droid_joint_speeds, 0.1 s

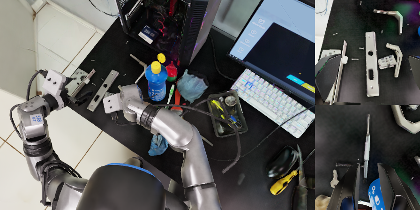R joints -100 4 80 39 16 45 62, 283 100 63, 7 11 -99, 91 40 11, 21. L joints -18 55 34 -22 -14 77 -57, 292 270 147, 72 -34 -60, -37 -93 7, 82. Camera 122 -30 753, 25 7 -97, 19 -98 -2

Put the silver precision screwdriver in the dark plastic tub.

[-0.03, 0.05, 0.02, 0.05, -0.02, -0.01, 0.04, 0.73, 0.00, 0.00, 0.00, 0.00, 0.00, 0.00, 0.00, 0.00]
